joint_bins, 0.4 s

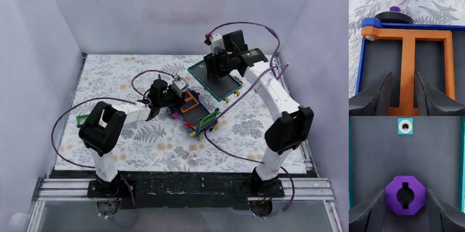R joints 21 101 104 -49 -10 -10, 418 -119 244, 58 40 -72, 57 -82 0, 42. L joints -32 104 56 21 21 10, 387 2 91, 53 -74 -42, -81 -58 -1, 24. Camera -194 36 937, 50 1 -86, 0 -100 -1

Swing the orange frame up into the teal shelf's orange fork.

128 128 129 127 128 128 0 128 131 128 131 128 128 68
